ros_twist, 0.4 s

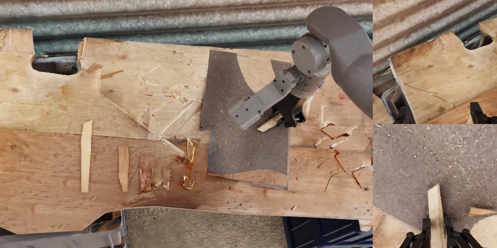R 514 -284 12, -2 -1 -100, 86 51 -2, 15. L 467 411 197, 74 -36 -57, -43 -90 1, 72. Camera 150 -2 845, 38 -10 -92, -4 -99 10

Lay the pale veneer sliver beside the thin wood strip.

right_twist: {linear: {x: 0.000, y: -0.001, z: 0.046}, angular: {x: -0.01, y: 0.02, z: 0.00}}
right_gripper: {position: 0.012}
left_twist: {linear: {x: 0.000, y: 0.000, z: 0.000}, angular: {x: 0.00, y: 0.00, z: 0.00}}
left_gripper: {position: 0.072}
